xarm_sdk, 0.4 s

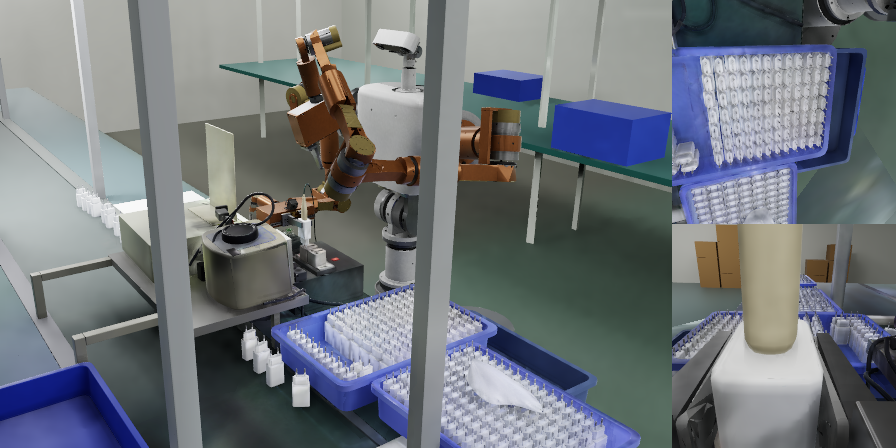R 225 -125 225, 0 100 0, 100 0 0, 23. L 284 119 489, -33 -3 -94, -94 -1 33, 84. Camera 1241 1540 933, -53 -78 -34, -83 56 0
right.set_servo_cartesian([224.6, -124.6, 224.8, -13.3, -89.8, -76.7])
right.set_gripper_position(234)
left.set_servo_cartesian([284.3, 119.4, 488.7, 160.6, -1.3, -89.2])
left.set_gripper_position(849)

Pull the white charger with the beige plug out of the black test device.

right.set_servo_cartesian([224.3, -124.2, 269.6, 85.8, -88.2, -175.6])
right.set_gripper_position(122)
left.set_servo_cartesian([284.4, 119.5, 488.7, 160.7, -1.3, -89.1])
left.set_gripper_position(841)
